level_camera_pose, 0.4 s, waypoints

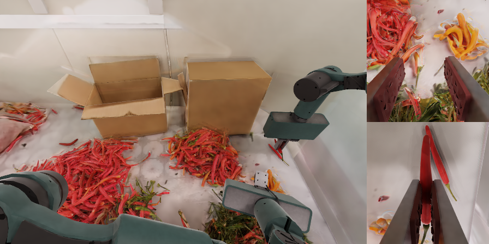R 331 496 367, 0 100 4, 100 1 -6, 5. L 180 460 200, 20 78 60, 95 -1 -31, 32. Base. Camera 559, -1 71 70, 100 1 0
R583624342500600504600501494005 L545615300520578560595499469032 B500500500

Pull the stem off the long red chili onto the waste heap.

R552622321499600499600500492002 L546618301518577561596499472032
